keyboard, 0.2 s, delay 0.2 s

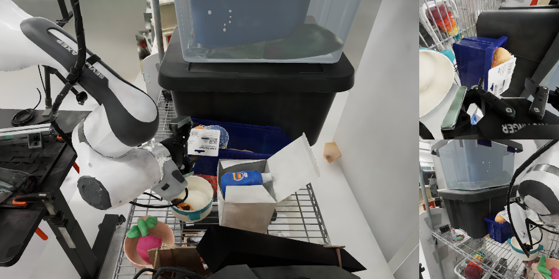R -33 516 595, 47 36 81, -3 -91 42, 89. Camera 693, 0 65 76, 100 0 0

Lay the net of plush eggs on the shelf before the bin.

> r12 w1 x40
